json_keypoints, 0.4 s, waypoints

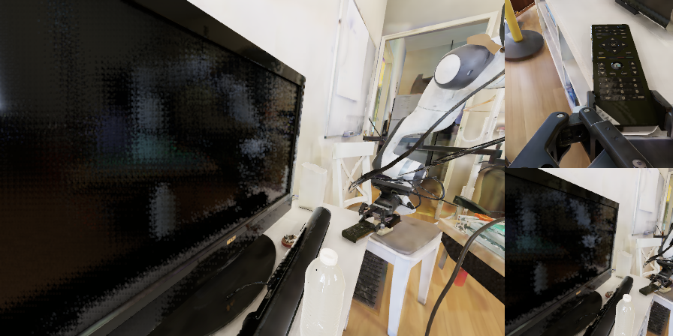R 396 233 20, -64 61 -47, 69 72 -1, 55. Camera -347 527 403, 94 22 -24, 24 -97 3
{"arm": {"points": [472.0, 160.4, 76.8, 369.4, 206.3, 20.3, 421.7, 260.7, 19.9]}}

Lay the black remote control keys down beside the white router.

{"arm": {"points": [467.7, 160.5, 118.6, 385.4, 222.6, 54.7, 408.0, 249.2, 61.3]}}
